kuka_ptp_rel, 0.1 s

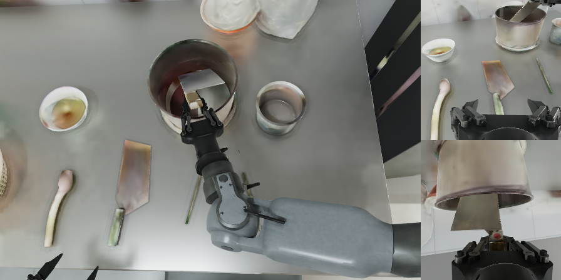R joints 8 67 -73 95 -99 -16 -59, 648 89 230, 94 29 -20, -28 96 8, 26. L joints 117 -69 -72 -136 -24 34 33, 287 331 165, 76 -23 -60, -27 -96 2, 89. Camera 320 -7 878, 32 7 -94, 1 -100 -7

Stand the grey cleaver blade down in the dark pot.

R: PTP_REL {A1 -0.54, A2 0.78, A3 -0.35, A4 -1.27, A5 -0.27, A6 -0.17, A7 -0.10}
R: GRIP(0.0)
